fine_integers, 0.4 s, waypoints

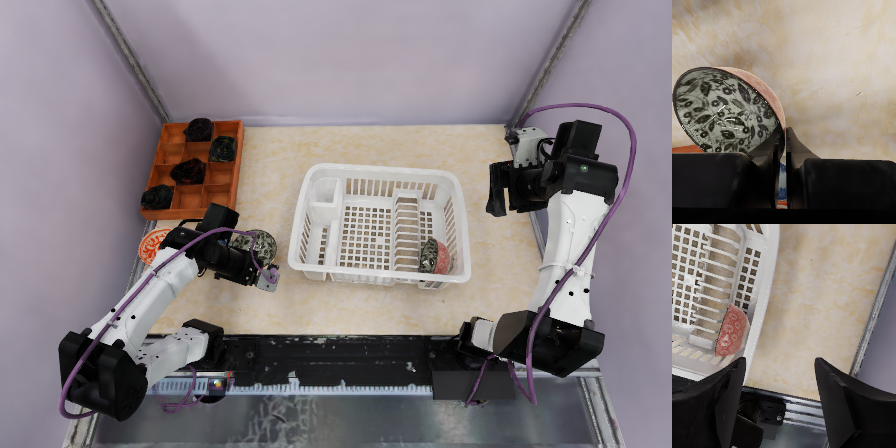R 265 -354 277, 55 15 -82, 19 -98 -5, 66. L 187 231 107, 12 -34 -93, -92 32 -24, 4. Camera -154 -17 947, 48 3 -87, 0 -100 -3
26509,-35375,27699,-28927,-2578,-9030,6587,18651,23068,10710,17010,-24753,5414,411

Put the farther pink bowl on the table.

26526,-35362,27706,-28925,-2579,-9014,6672,18485,22957,10262,16835,-24762,5606,0
